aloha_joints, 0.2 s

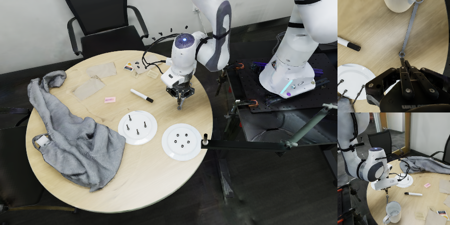R joints -17 39 -2 -141 -51 183 -41, 398 -61 83, 2 1 -100, -96 30 -1, 7. Camera 546 524 925, -9 -53 -85, -99 16 0
[-0.293, 0.685, -0.036, -2.469, -0.890, 3.200, -0.720, 0.08]

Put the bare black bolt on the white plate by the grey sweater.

[-0.320, 0.674, -0.011, -2.477, -0.885, 3.165, -0.732, 0.00]
